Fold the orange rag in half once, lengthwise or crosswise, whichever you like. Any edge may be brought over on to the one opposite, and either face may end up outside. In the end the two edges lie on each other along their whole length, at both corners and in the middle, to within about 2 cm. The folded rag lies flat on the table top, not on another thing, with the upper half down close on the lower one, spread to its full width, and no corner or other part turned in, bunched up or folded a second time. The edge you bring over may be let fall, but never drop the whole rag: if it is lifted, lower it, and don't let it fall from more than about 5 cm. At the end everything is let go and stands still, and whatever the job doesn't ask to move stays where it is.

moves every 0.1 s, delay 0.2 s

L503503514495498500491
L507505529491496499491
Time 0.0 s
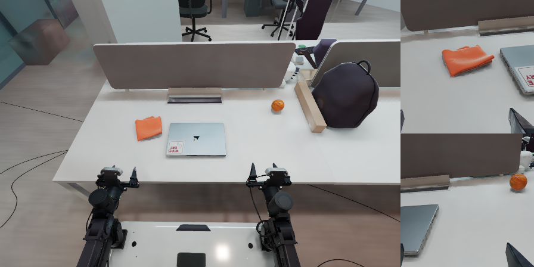C552 R562673347496503600600508503088 L413681346502514599600505497089

L507498537492494499495
L506490540495492499491
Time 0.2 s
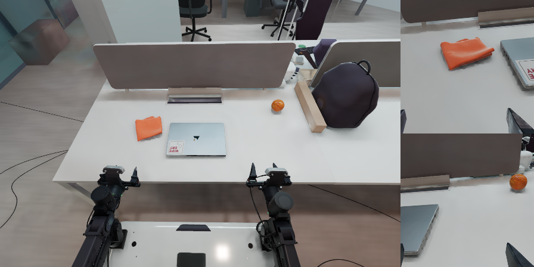C552 R562673347496503600600508503088 L414687350501526597600505498081

L506494540493493498491
L507498539492493498495
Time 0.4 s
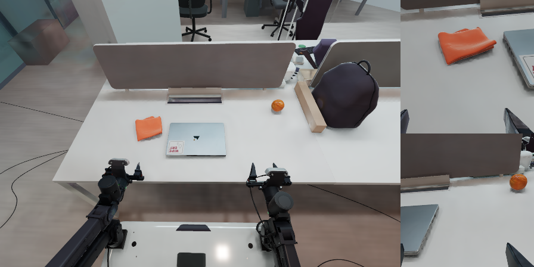C552 R562673347496503600600508503088 L416686358497531595600505501078

L507501538491493498491
L508502538490493499491
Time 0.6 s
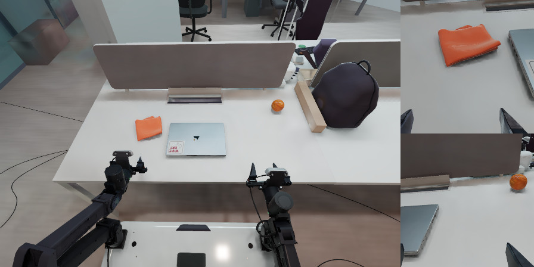C552 R562673347496503600600508503088 L417686365494538592600505505073

L507505536489493499495
L507507535488494499491
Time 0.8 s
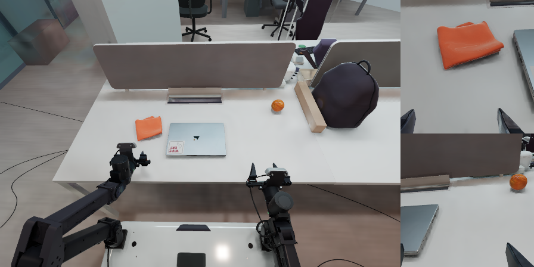C552 R562673347496503600600508503088 L419686372490544590600504509066

L507508535487494499491
L508507535487494499494
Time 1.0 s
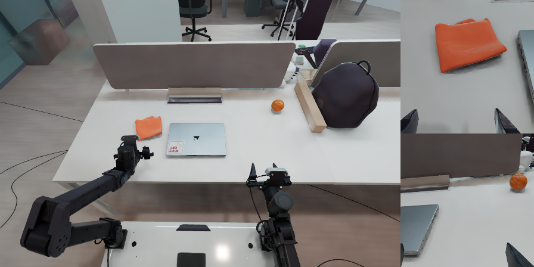C552 R562673347496503600600508503088 L420687379488550586599505512062

L508508533487493499491
L507509533487493500491
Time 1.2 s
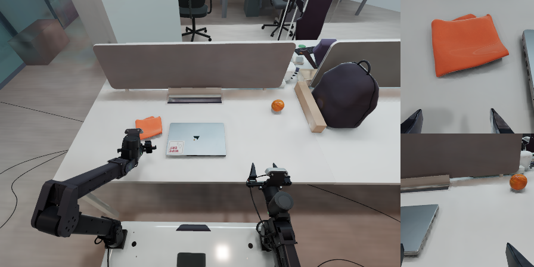C552 R562673347496503600600508503088 L422688387485557581599505514057

L507509533487493500495
L507508532487493500491
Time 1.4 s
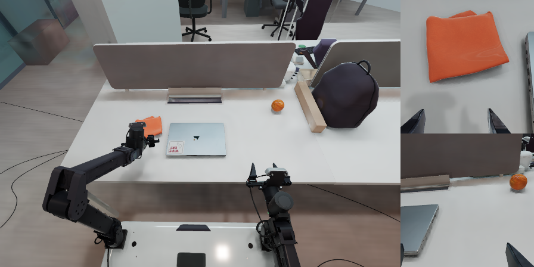C552 R562673347496503600600508503088 L424690394483563575598505518050

L507508532487494500491
L506508528487494500495
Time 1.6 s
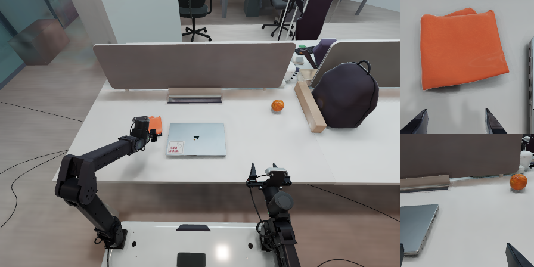C552 R562673347496503600600508503088 L425691399481568571598506520047

L503506517490496500500
L502505512492496500491
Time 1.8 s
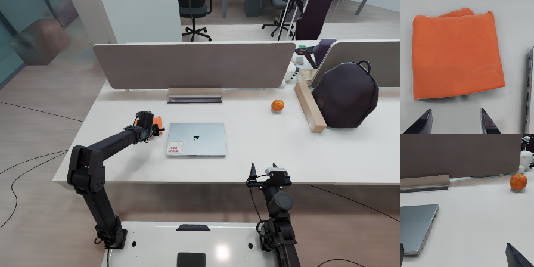C552 R562673347496503600600508503088 L427692408479574564597507524041

L503504513493496500491
L503504514494497500495
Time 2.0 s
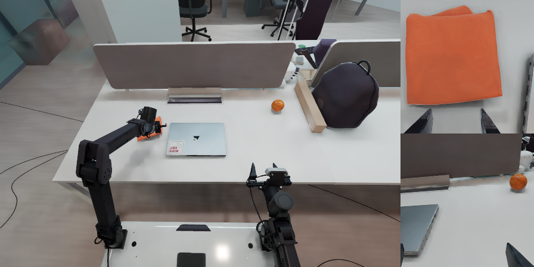C552 R562673347496503600600508503088 L428693410478577559596508525038

L502503510494497500500
L502502508495498500500
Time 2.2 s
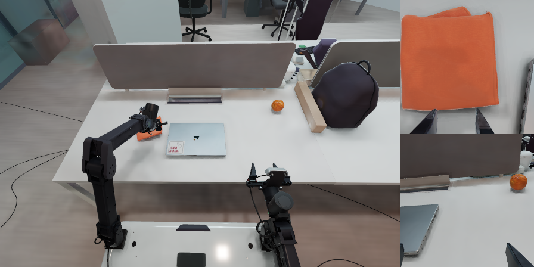C552 R562673347496503600600508503088 L429694414477580556596509527033

L501501506496498500500
L501501505496498500500
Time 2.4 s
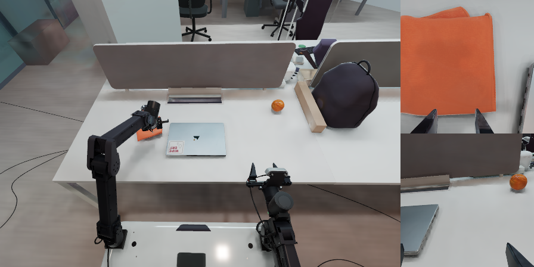C552 R562673347496503600600508503088 L429694416476581554596509528033

L501501505497498500500
L501501505497499500500
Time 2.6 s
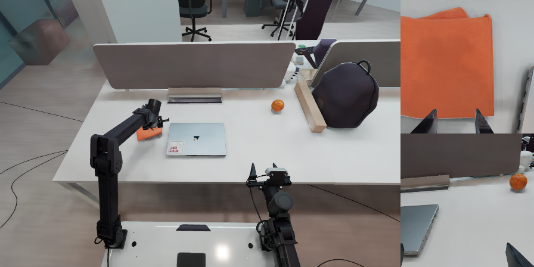C552 R562673347496503600600508503088 L429694417476582552595510528033

L501501505497499500500
hold
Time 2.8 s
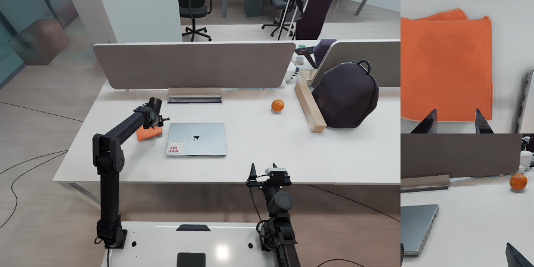C552 R562673347496503600600508503088 L430695419476583550595510529033

hold
L500500498
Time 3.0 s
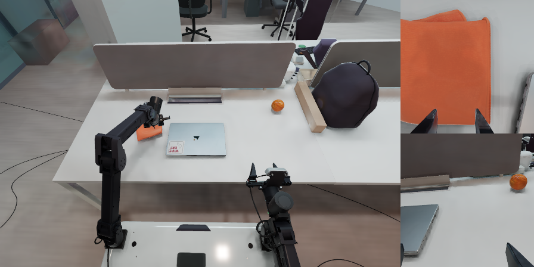C552 R562673347496503600600508503088 L430695420476584549595511529033

hold
hold
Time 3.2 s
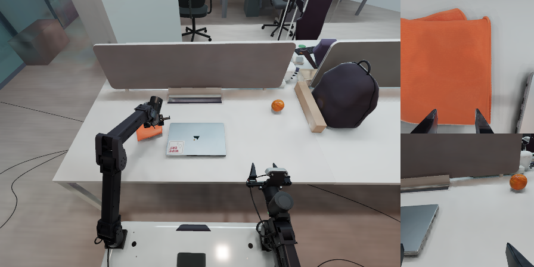C552 R562673347496503600600508503088 L430695419476584549595511529033

L504512506500500498500
L509524513501500496500
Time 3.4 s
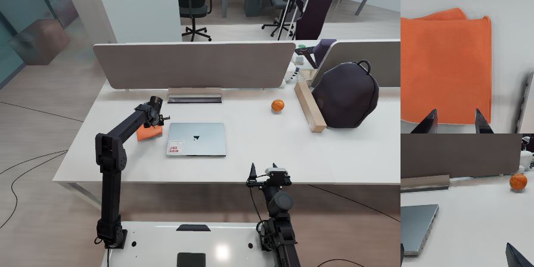C552 R562673347496503600600508503088 L430695419476584549595511529033

L511531516501501495500
L509527516502501496500
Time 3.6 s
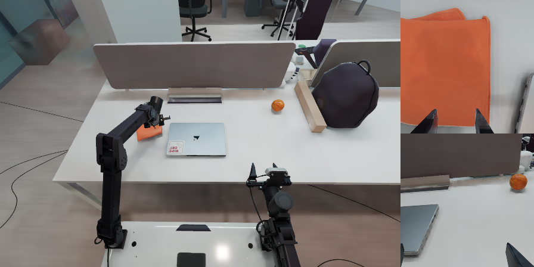C552 R562673347496503600600508503088 L431699421477584549595509529033

L506519517503500497500
L504514516503500497500
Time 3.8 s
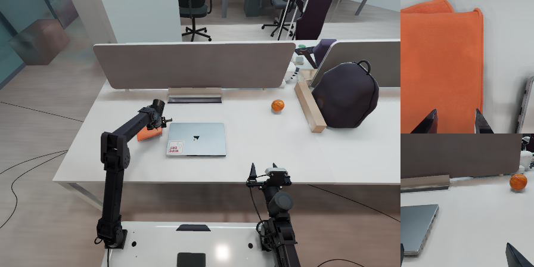C552 R562673347496503600600508503088 L433705423480585548596507529033

L503512512
L502508508
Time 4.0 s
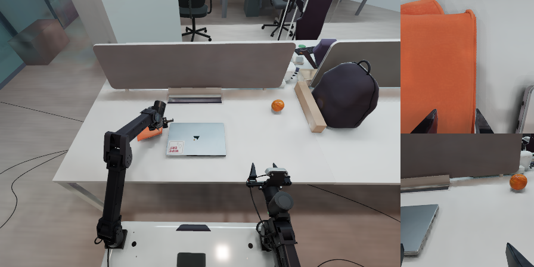C552 R562673347496503600600508503088 L434709426481585549596505529033

L502507507
L502506506
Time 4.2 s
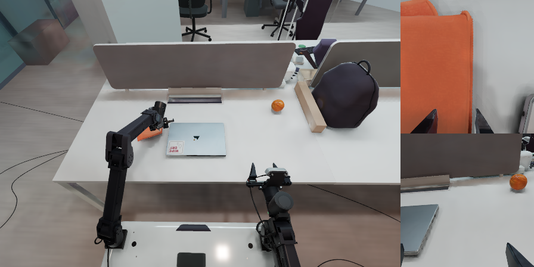C552 R562673347496503600600508503088 L434711428481585550596504529033

L502506506
L502506505501500499500
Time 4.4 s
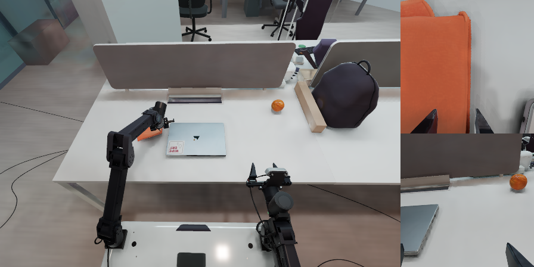C552 R562673347496503600600508503088 L434712428481585550596504529033

L502507505
L501508503
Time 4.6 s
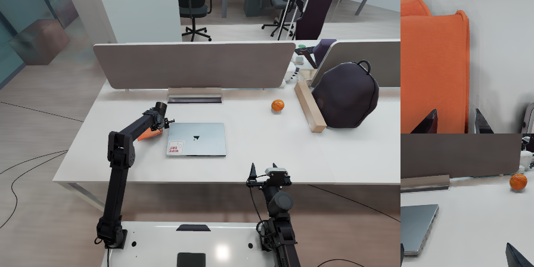C552 R562673347496503600600508503088 L434712429482584550596504529033

L501509502
L500509500499500499467
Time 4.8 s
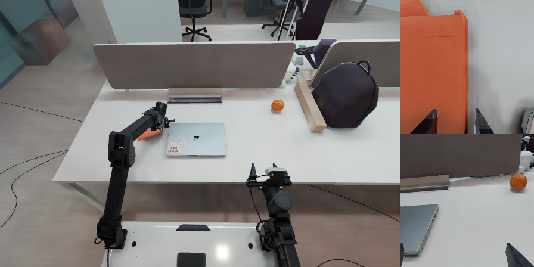C552 R562673347496503600600508503088 L435713430482584551596503529033

L500508499498500499467
L502508497498500499481
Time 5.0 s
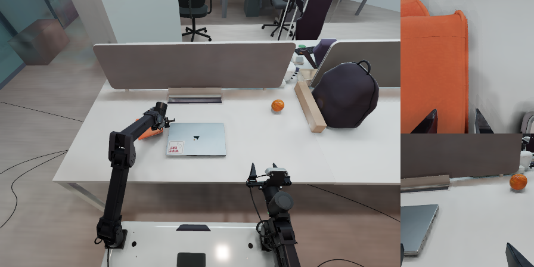C552 R562673347496503600600508503088 L434713431481583552596503529020

L500508496497500500491
L500507496498500500491
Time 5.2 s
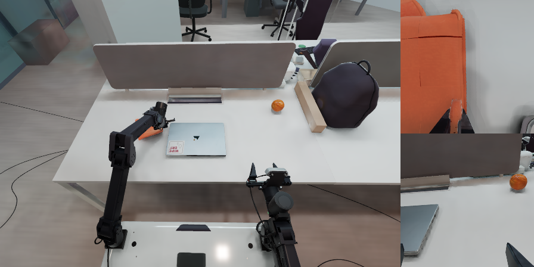C552 R562673347496503600600508503088 L435713432482583552596502529009

L500507496498501500491
L500506496
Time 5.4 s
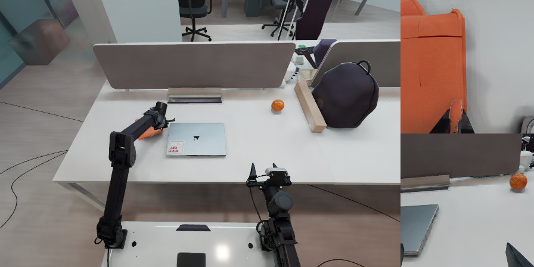C552 R562673347496503600600508503088 L435713432482583552596502529009

L500505496
L500504496
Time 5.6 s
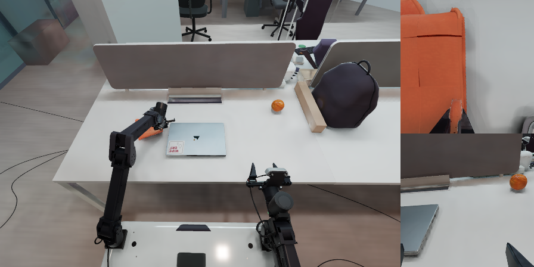C552 R562673347496503600600508503088 L435714432482583552596502529009

L500504496
L500503496
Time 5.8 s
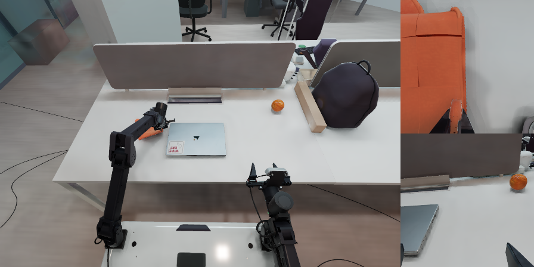C552 R562673347496503600600508503088 L435714432482583552596502529009

L499502497
L499502498
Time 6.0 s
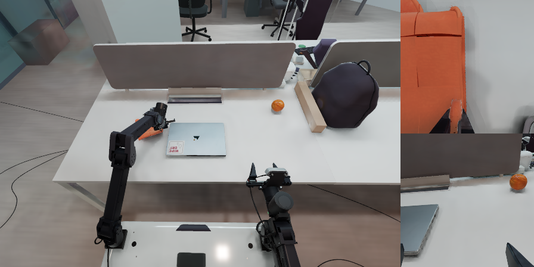C552 R562673347496503600600508503088 L435714431482583552596502529009

L500502498
L500502498
